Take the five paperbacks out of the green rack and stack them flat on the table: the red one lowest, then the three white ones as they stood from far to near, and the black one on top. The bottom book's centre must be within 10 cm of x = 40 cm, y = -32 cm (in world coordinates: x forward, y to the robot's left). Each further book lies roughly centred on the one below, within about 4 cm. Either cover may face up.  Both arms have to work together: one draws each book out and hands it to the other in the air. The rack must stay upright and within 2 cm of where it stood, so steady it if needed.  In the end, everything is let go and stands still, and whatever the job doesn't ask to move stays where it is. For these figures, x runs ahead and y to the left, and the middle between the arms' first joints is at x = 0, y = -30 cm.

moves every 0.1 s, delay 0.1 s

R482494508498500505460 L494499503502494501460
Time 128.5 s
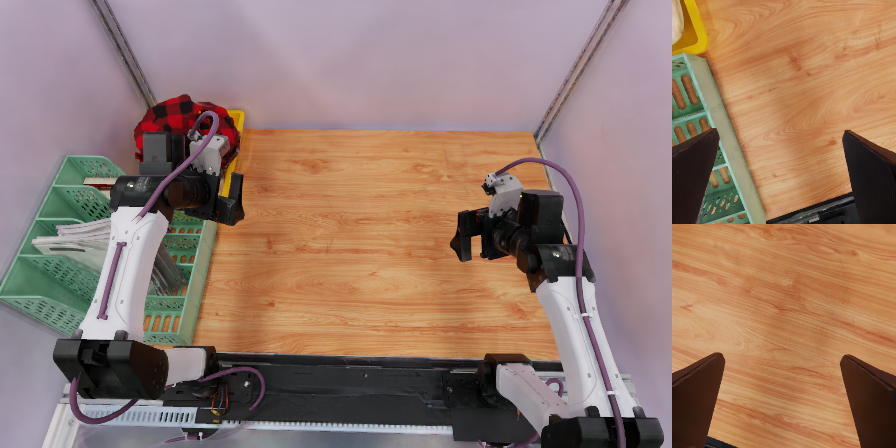C558 R571684358472566570595510529089 L442674369528575560594493465089

R464489516496499509460 L487499507504488502460
R443481525494499514460 L480498510507482503460
R432472533495501518460 L476493514510477503487
R429467536495504520460 L473488517513475503491
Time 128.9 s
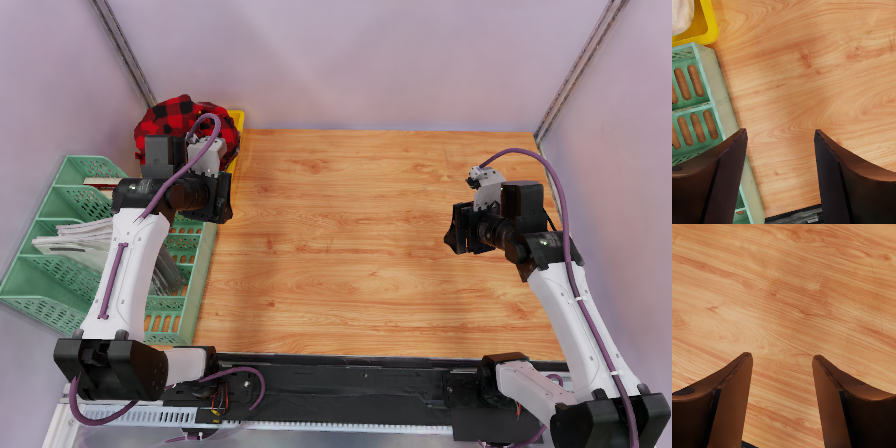C558 R560684360465569564593518532039 L439676369520576562596496474043

R428465537496506522469 L471485520515473503500
R426462537498506523490 L470486521515472504500
R423465537497506523500 L469486521515472504500
R421470534496505524500 L468485521515472504500
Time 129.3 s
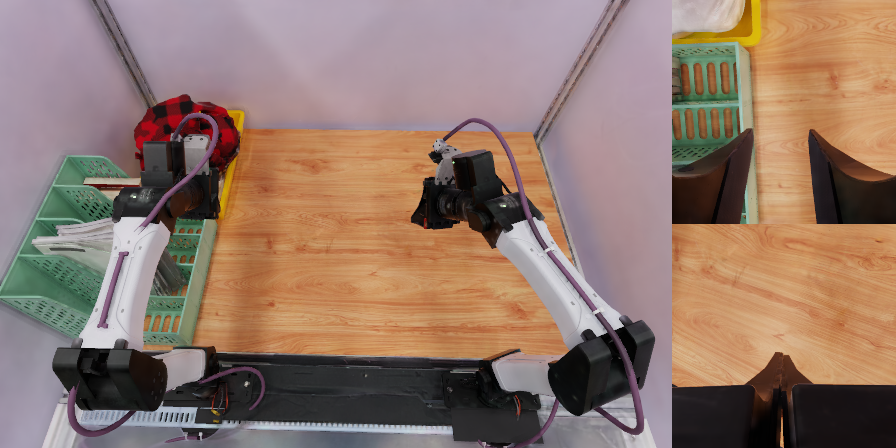C558 R538680369453568557589537529000 L432676372502571570600501495038

R418472532496505524500 L468485520516472504500
R417477528496505525500 L468484520516471504500
R415480524496504525500 L468484519517471504500
R414484520496504526500 L468484519517471504500
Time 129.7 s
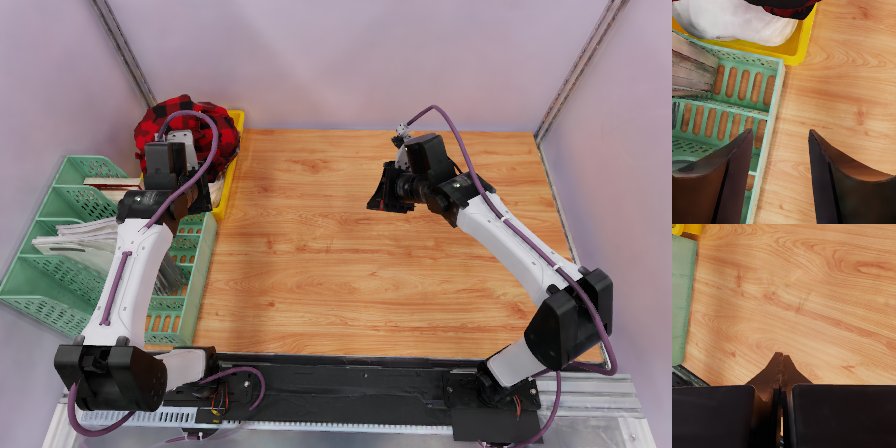C558 R514679376443564551581554522000 L424675377481565574598506520038

R413487518496504527500 L468486519517471504500
R413490515496504528500 L469487519516472504500
R412491513497504529500 L469488519516472504500
R412491510497504530500 L470489518516472505500
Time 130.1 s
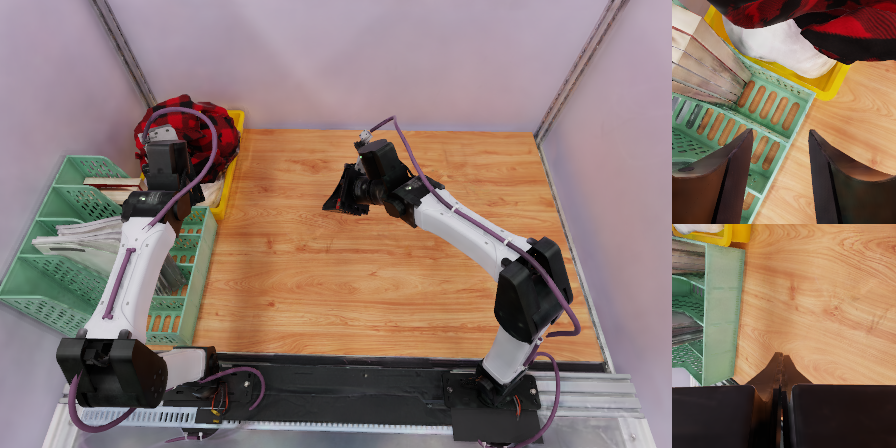C558 R490685378433559546571569514000 L415674381460555573590507544038

R411490508498505531500 L470489516516472505500
R412490507498505531500 L469489515516471505500
R412490506498505532500 L469488514516472505500
R414490505498506532500 L469488513517471505500
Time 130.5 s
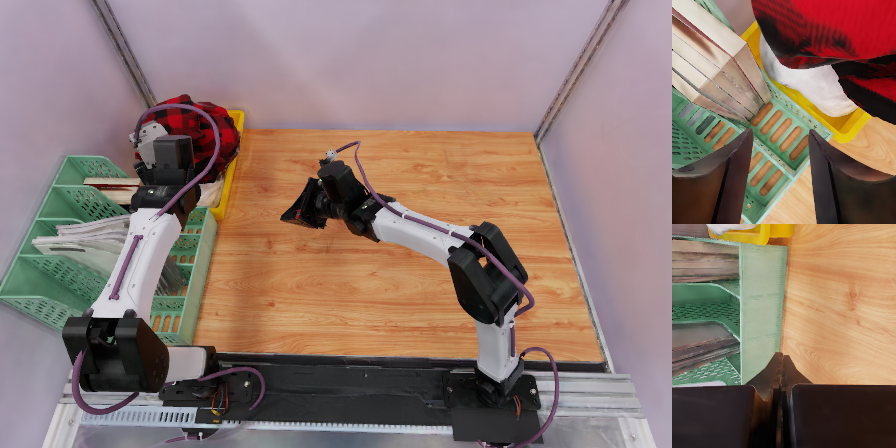C558 R466694377424549543556583505000 L407674385441547566576507564038

R416491503498506533500 L469486512517471506500
R417491501498506533500 L469484512518471506500
R418490499498506534500 L469482512518471506500
R428486499499506532500 L471478511519473506500
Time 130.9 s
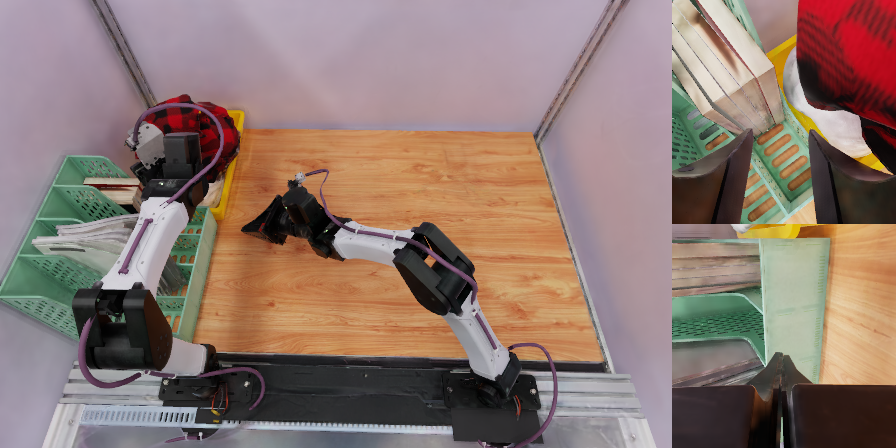C558 R441704375417535543537593497000 L400677389425539553560505580038

R438484499499505530500 L472475509519475506500
R462475502501505523500 L478476505516481505500
R479466506502504518500 L484478502513486504500
R492463507503504513500 L489480501511491503500
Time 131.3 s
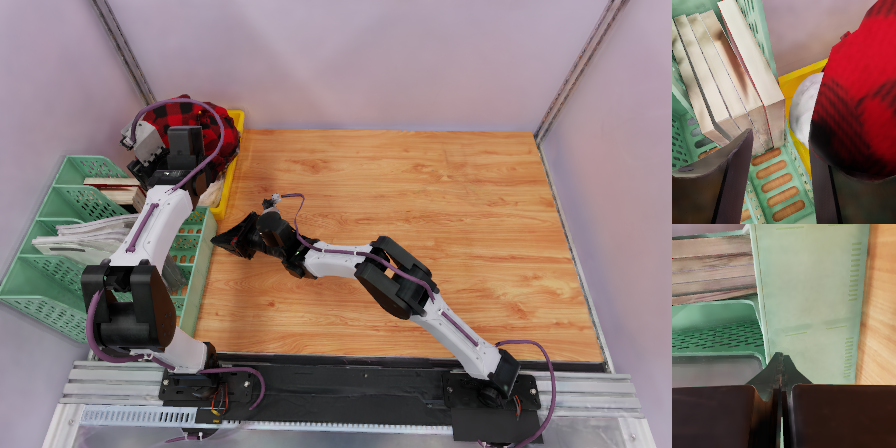C558 R424711372413522543521597491000 L395675392415531542545500590038

R494462507504503512500 L491482501509493502500
R495466506504502510500 L492483502508495502500
R495468506505502509500 L493484501507495502500
R496472505504501508500 L494486501506496502500
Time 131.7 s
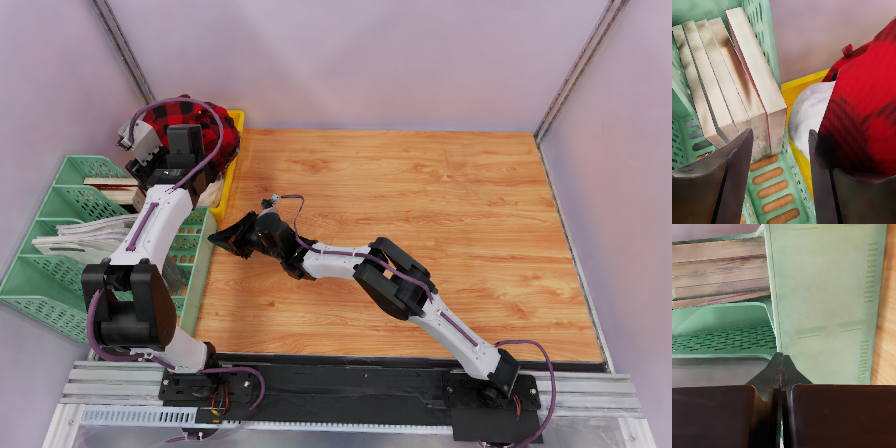C558 R423708373413518545515598491000 L394674392413528540541496591038

R497481502503501505500 L496490501504497501500
R500491501 L498495500
hold
L500502500
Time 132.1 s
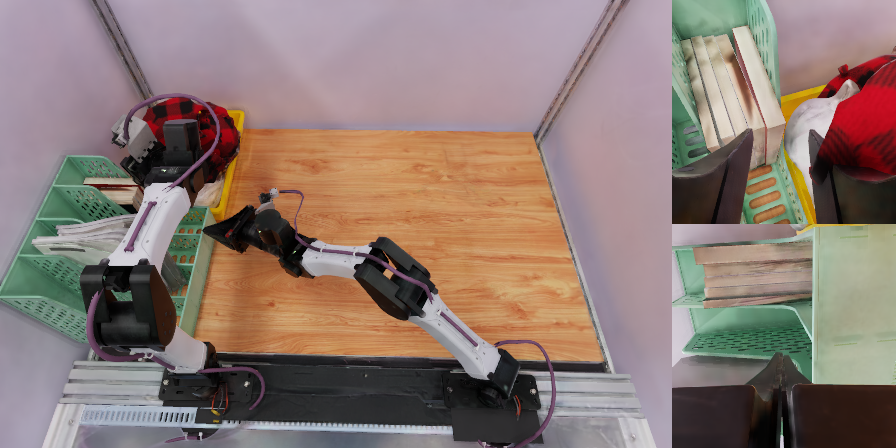C558 R422702374412511547509599494000 L392670392411525539538492592038

L501504500
L501504500
L501503500
L501503500
L501503500
L501502500
L501502500
L501502500
hold
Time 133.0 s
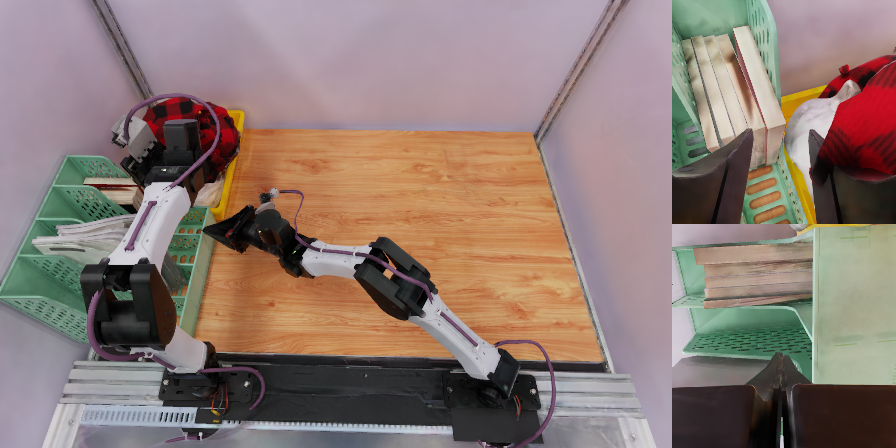C558 R422702375412511547509599494000 L392670392411525538538492592038

hold
hold
R493503501 L493505503500504504500
R486505504 L485509505501507509500
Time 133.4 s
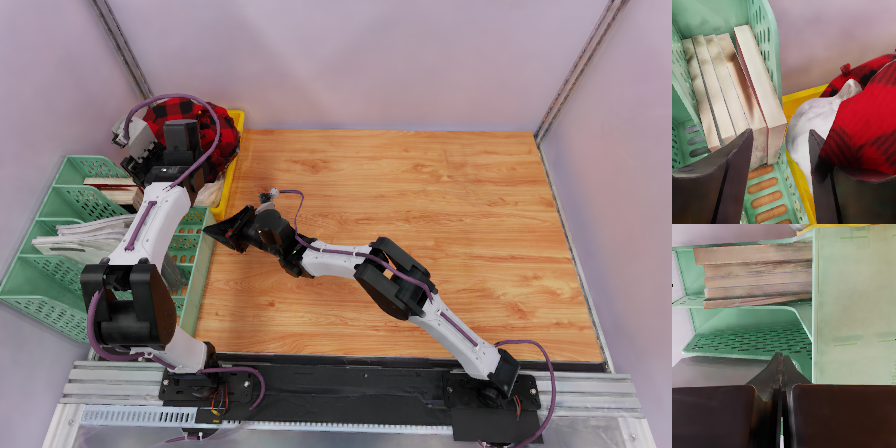C558 R422702374412511547509599494000 L392670392411525538538493592038

R480506506 L479514507502510512500
R477511508500499500500 L478508508504511514500
R481529505498499497500 L484492511507511512500
R484546502497499494500 L491488510508509510500
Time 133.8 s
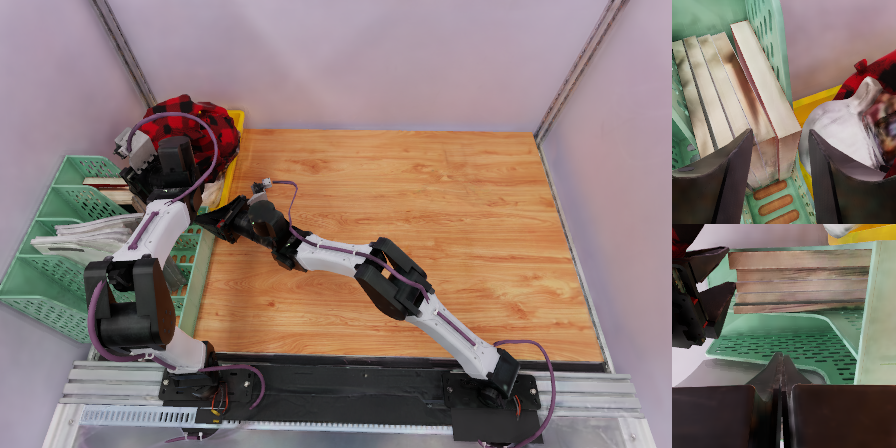C558 R418694377412505547504600497000 L386679393412519542543499590038

R487549501496499493500 L496491506505506507500
R487542500497499495500 L500495504504505506500
R488535499498499496500 L500498502503503504500
R491528498 L500504501502503503500
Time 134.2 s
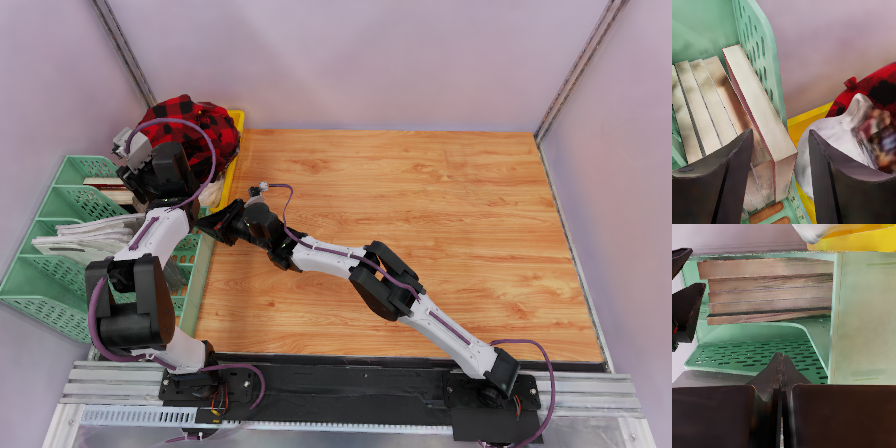C558 R415701379412509547508600495000 L384677395413512547547498588038

R493525497 L501507501501502502500
R494525497 L501508500500502502500
R494524497 L501509500
R495524497 L501509500
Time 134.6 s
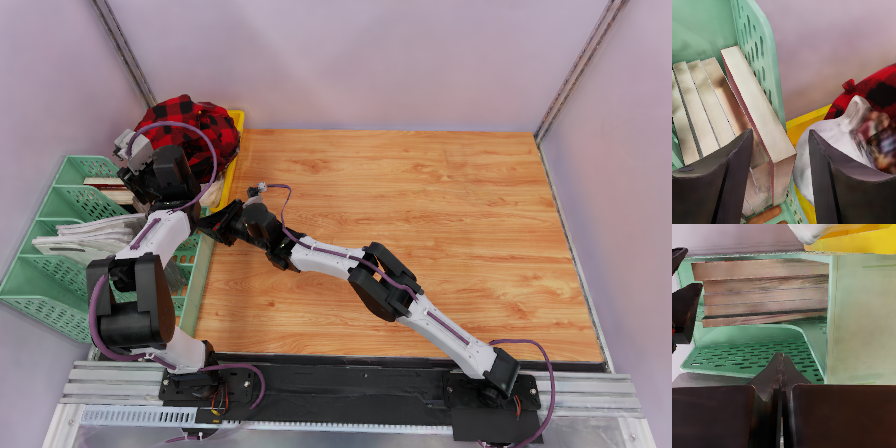C558 R415701379412509547508600495000 L384678395413510547547497588038

R495525497 L501507500
R496525497 L501507500
R497517497 L501506499
R499505499 L501505499
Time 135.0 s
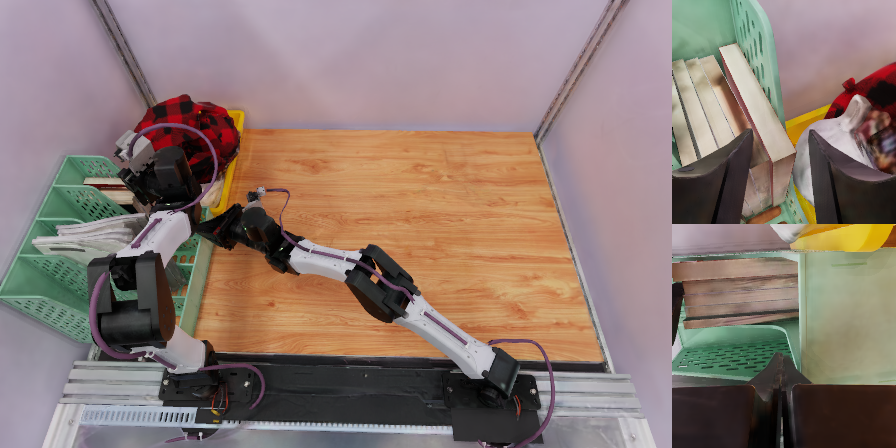C558 R414707378412511546510599494000 L384679395413510548547497588038

R500499500 L501505499
L501505499
L501505499
L501503500
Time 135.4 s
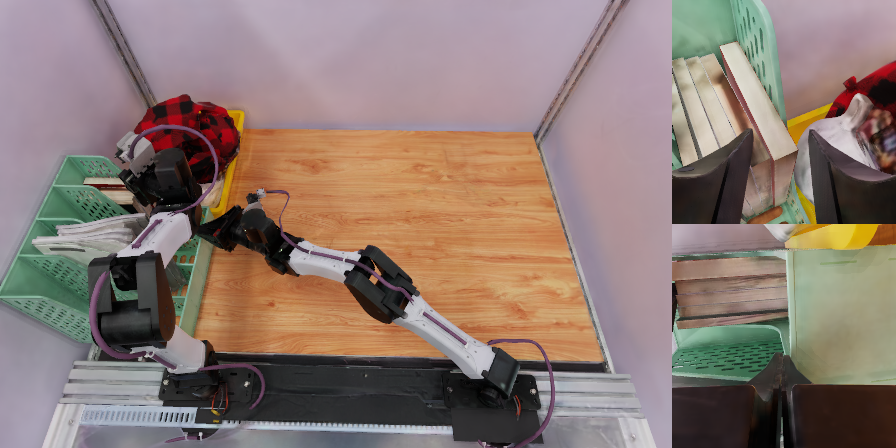C558 R413708378412512546510599494000 L384679395413509548548497588038

L501503500
L500503499
L500503499
L500503499
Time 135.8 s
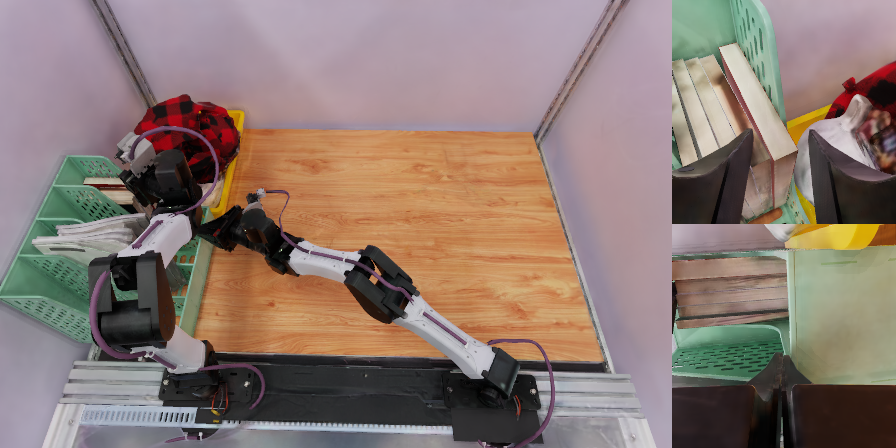C558 R413708378412512546510599494000 L384679395413508548548497588038

L500503499
L500503499
L500503499
L500503499
L500503499
R500502500 L500503499499501499463
R500505500 L500503499499500499463
R500509500 L501503499499501499474
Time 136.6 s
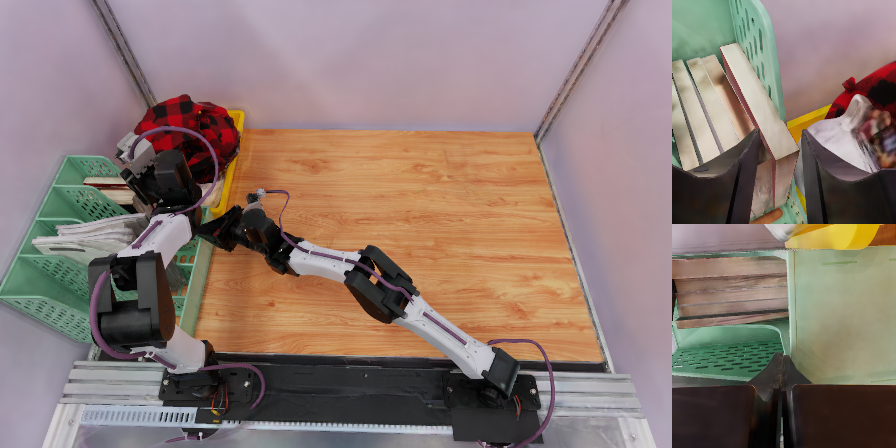C558 R413708378412512546510599494000 L384679395413508549549497587027

R500512500 L501502499499500500474
R500514500 L501500499499500500474
R500517500 L501498500
R500516500 L503496500
R500517499 L506494500
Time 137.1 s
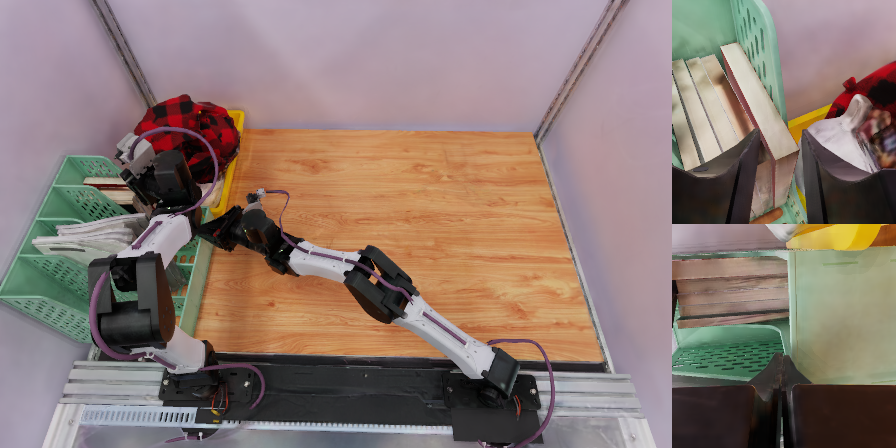C558 R413708378412510546509599495000 L384679395413509549549497587027

R500517499 L512492500
R501517500 L517491500
R501517500 L524491500
R500517499 L532490501
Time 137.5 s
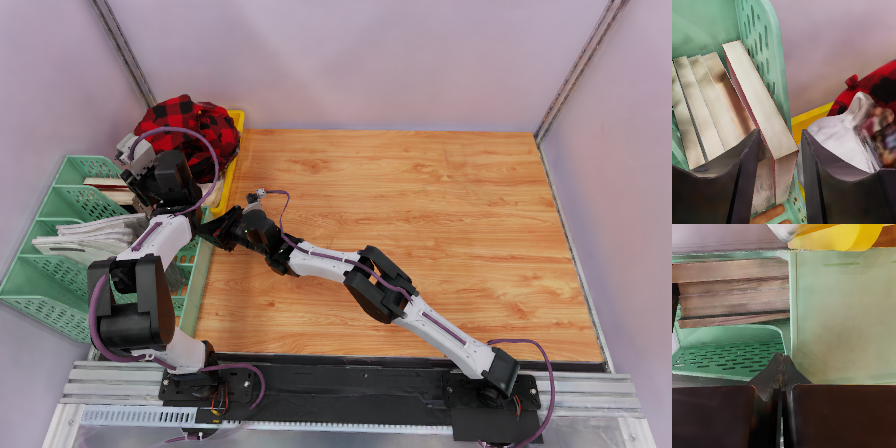C558 R413708378412510546508600495000 L385679393413509548548498588027

R500517499 L536490502
R501516499 L539490503
R501516499498500497500 L540490504503502499490
R501517499498500496500 L541489505505502499490
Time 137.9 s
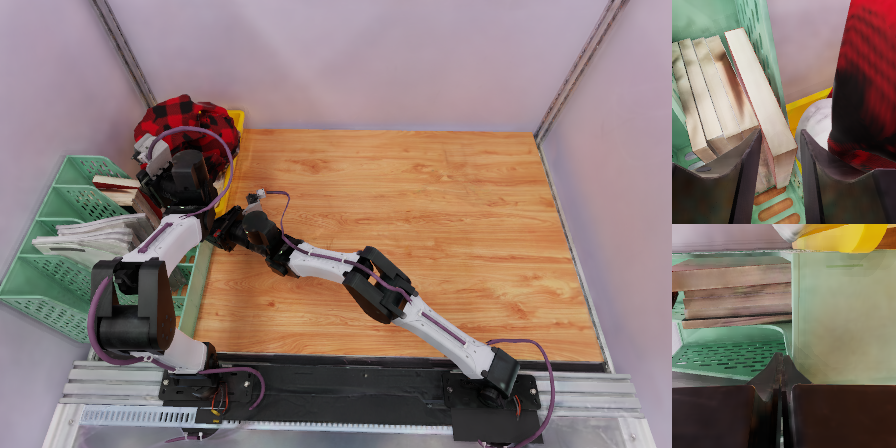C558 R413707378412507546506600497000 L393680392412510546546503589025

R501516499498500496500 L540490506506502498490
R501516499498500496500 L540489507507502498490
R501516499498500496500 L534489508508502498490
R501516499498500496500 L530490510508502498490
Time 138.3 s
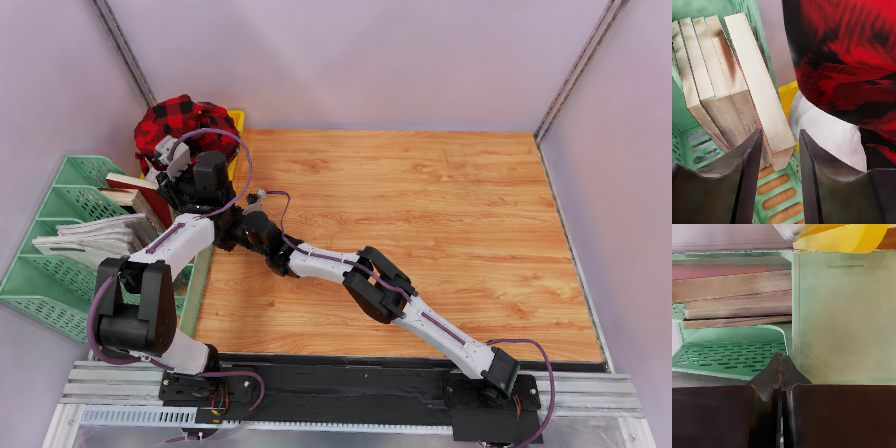C558 R413707378412507546506600497000 L402681391412510546547506588024

R501515499498500496500 L525490511509502497490
R501515499498500496500 L522491511508502497490
R501515499498500496500 L519490512508502497490
R501515499498500496500 L516489512508503497490
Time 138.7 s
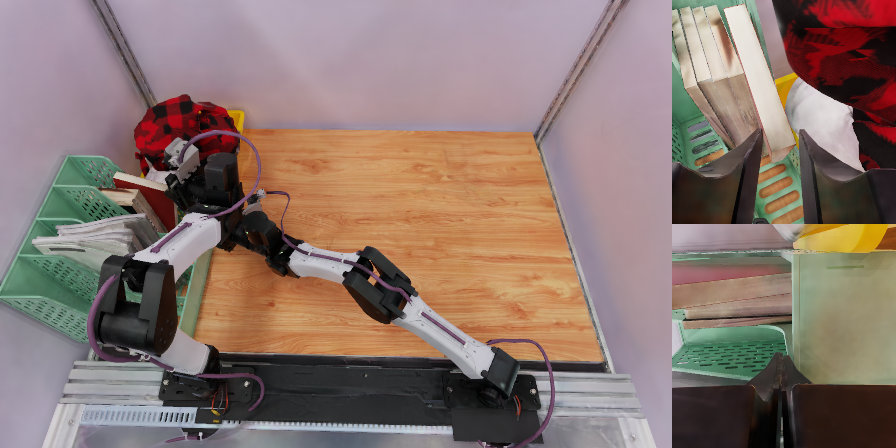C558 R413707378412507546506600497000 L405681390411510545546506589024

R501514500498500497500 L515489513508503498490
R501513500498500497500 L514488513508503498490
R501513500498500497500 L514488513508503498490
R501513499498500497500 L514488513508503498490
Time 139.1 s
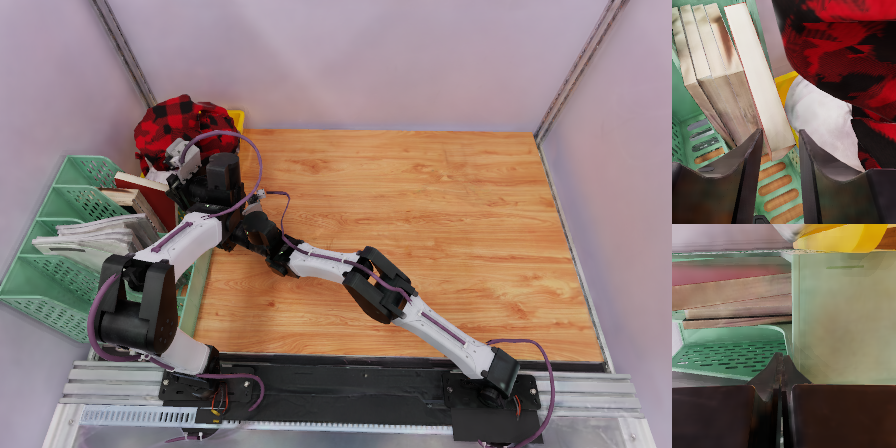C558 R413707378412507546506600496000 L406682390411510545546506589023

R501513499498500497500 L512488512508503497490
R501513499499500497500 L509488512509503497490
R501513499498500497500 L507488510509503497490
R501513499499500497500 L505488509508502497490
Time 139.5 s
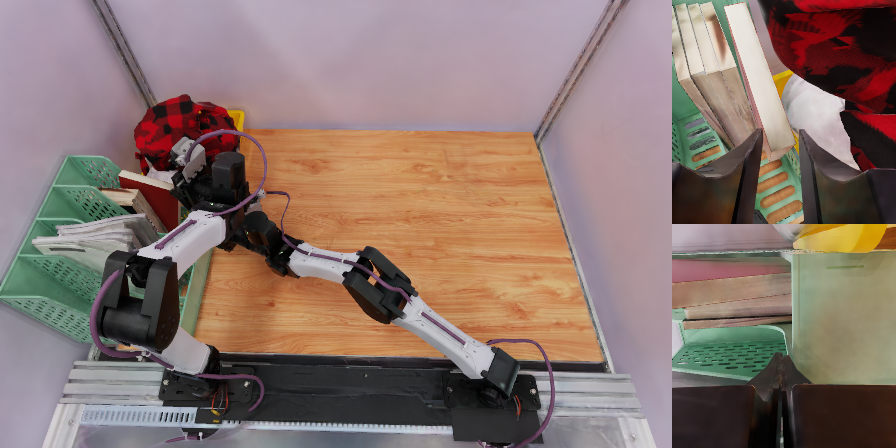C558 R413707378412507546506600496000 L408682391412509546546506588023

R501513500498500497500 L503489507507502497490
R501513499498500497500 L502490506506502498490
R501513499499500497500 L501493505504502499490
R501513499499500497500 L501495504
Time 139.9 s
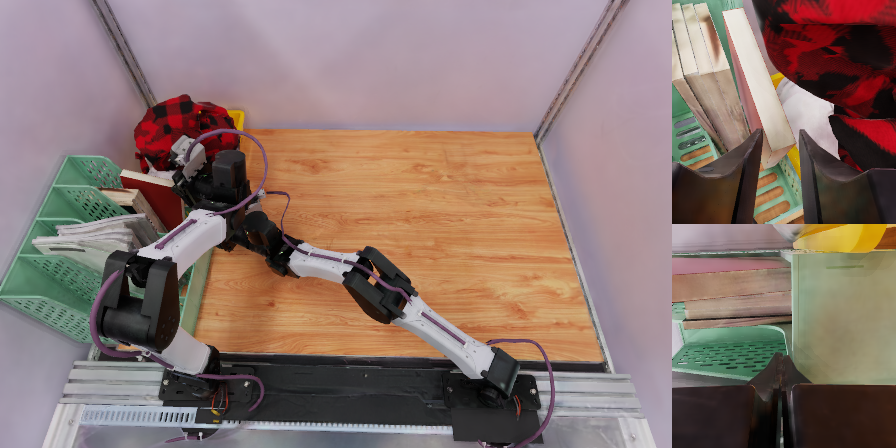C558 R413707378412507546506600496000 L409680392412509546547500588024

R501513499499500497500 L500496503
R501513499499500497500 L500498501
R501513499499500497500
R501513499499500497500
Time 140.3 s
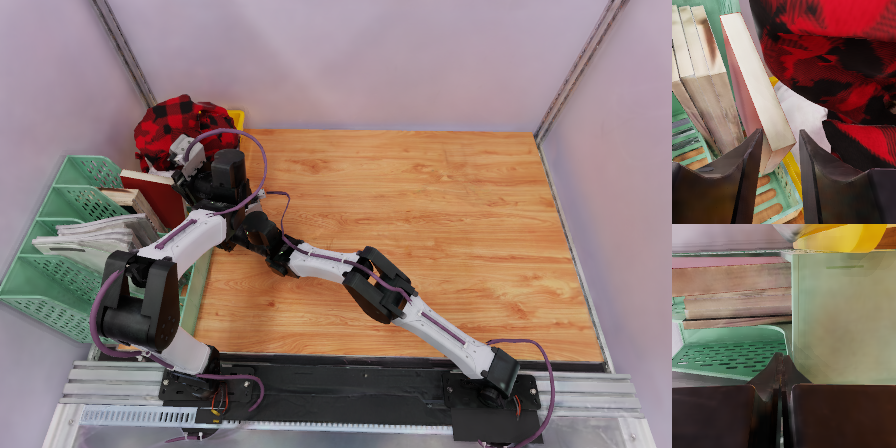C558 R413707378412507546506600496000 L409679393412508547547497588024

R501513499499500497500
R501513499499500497500
R501513499499500497500 L497502500498501500514
R501513499499500497500 L495504500499501500513
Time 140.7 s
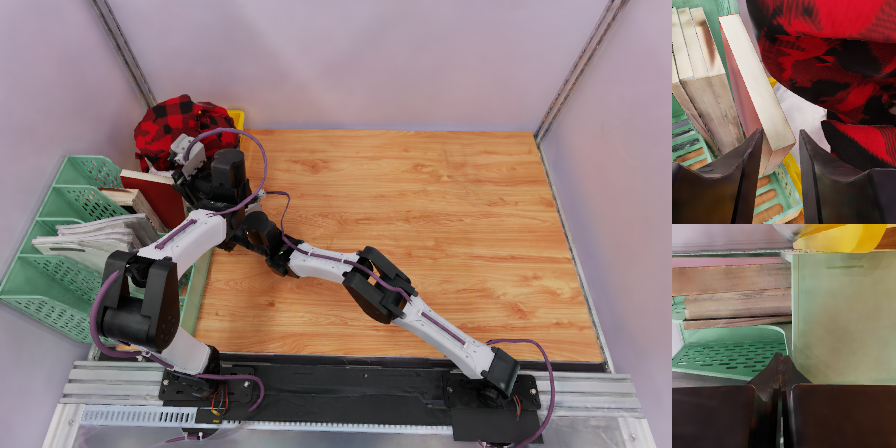C558 R413707378412507546506600496000 L409679393412508547547498588024

R501513499499500497500 L494505500499500500512
R501513499499500497500 L485508490497494502500
R501513499499500497500 L478512483493490503500
R501513499499500497500 L477514480492488504500
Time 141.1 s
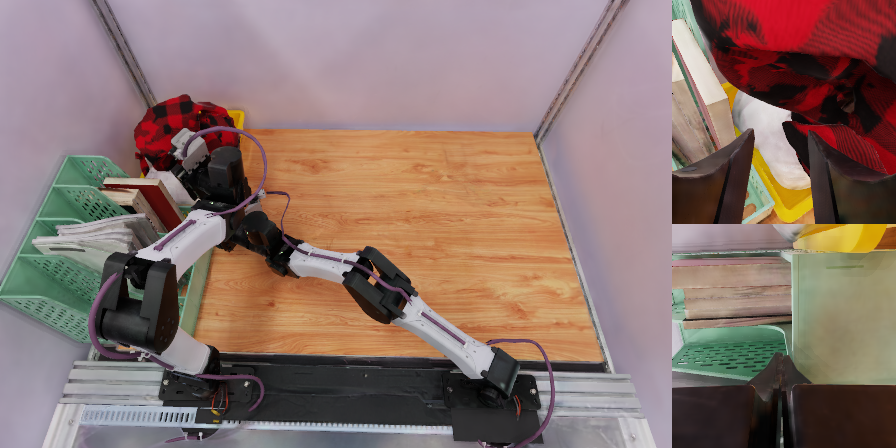C558 R413707378412507546506600496000 L413676399420508559558490581036

R501513499499500497500 L476516477491486505500
R501513499499500497500 L477516476491485505500
R501513499499500497500 L478517475491485505500
R501513499499500497500 L478518475490485505500
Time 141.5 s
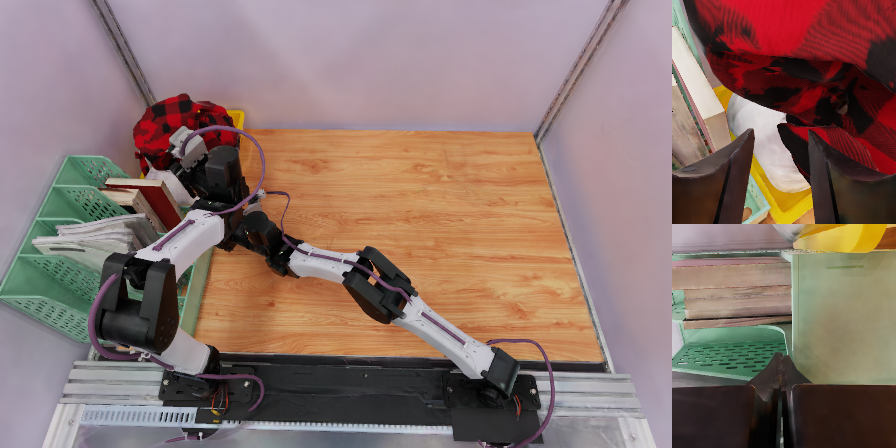C558 R413707378412507546506600496000 L413676400421508561560489579036

R501513499499500497500 L478518474490485505500
R501513499499500497500 L478518475490485504500
R501513499499500497500 L481517476491486504500
R501513499499500497500 L486512480493488504500
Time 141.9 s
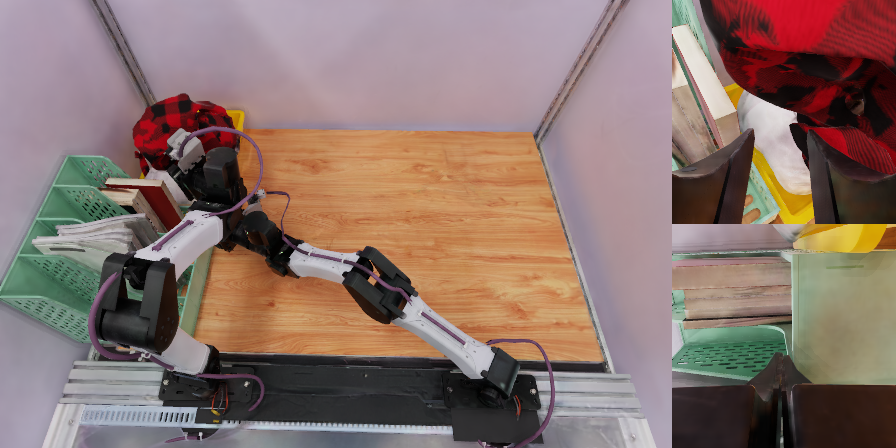C558 R413707378412507546506600496000 L410678398419509557557492582036

R501513499499500497500 L491507485496491503500
R501513499499500497500 L494503489498493502500
R501513499499500497500 L496500493500495501500
R501513499499500497500 L498499496501497501500
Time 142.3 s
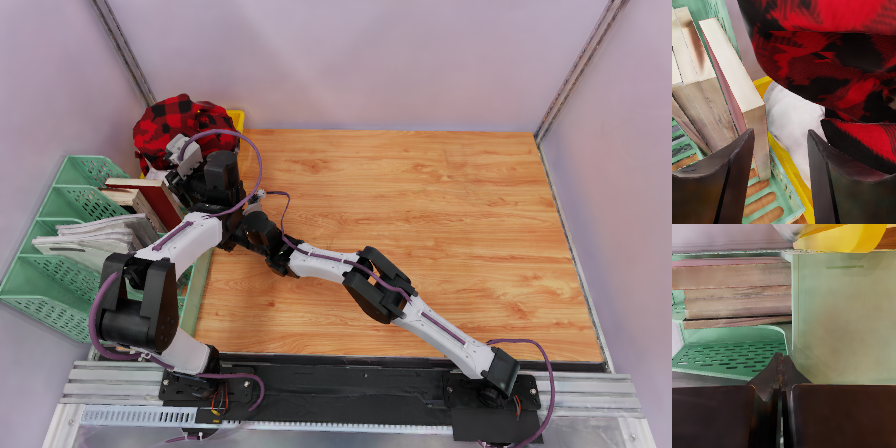C558 R413707378412507546506600496000 L407680394415509551551499586036

R501513499499500497500
R501513499499500497500
R501513499499500497500 L502498503
R501513499499500497500 L502498503
